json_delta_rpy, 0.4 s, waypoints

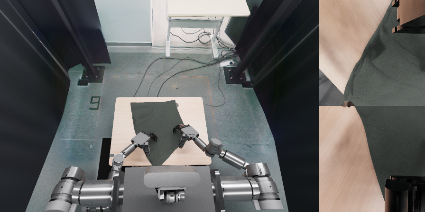R 332 -157 62, -43 33 -84, -87 7 48, 124, tips -61 -28 152, -102 -168 146, -89 -205 137, -6 -90 64. L 276 93 62, -58 -22 -79, 82 -20 -54, 122, tips -62 50 146, -92 188 127, -68 210 123, -11 105 33. Camera 32 44 1332, 42 -3 -91, -2 -100 2

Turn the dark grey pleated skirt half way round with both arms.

{"right": {"position": {"x": -24.3, "y": 6.2, "z": -0.6}, "rotation": {"roll": 0.3, "pitch": 0.5, "yaw": 2.3}, "thumb": {"thumb_x": 0.2, "thumb_y": -0.1, "thumb_z": -0.1}, "index": {"index_x": -0.2, "index_y": -0.3, "index_z": -0.1}, "middle": {"middle_x": 0.1, "middle_y": 0.1, "middle_z": 0.0}, "ring": {"ring_x": 0.0, "ring_y": 0.1, "ring_z": -0.3}}, "left": {"position": {"x": 17.7, "y": 14.0, "z": -1.3}, "rotation": {"roll": 0.6, "pitch": -0.3, "yaw": 2.9}, "grip": 0.96, "thumb": {"thumb_x": 0.5, "thumb_y": -0.2, "thumb_z": -0.1}, "index": {"index_x": -0.2, "index_y": 0.4, "index_z": -0.1}, "middle": {"middle_x": 1.6, "middle_y": -2.6, "middle_z": 1.0}, "ring": {"ring_x": -0.2, "ring_y": 0.0, "ring_z": -0.6}}}
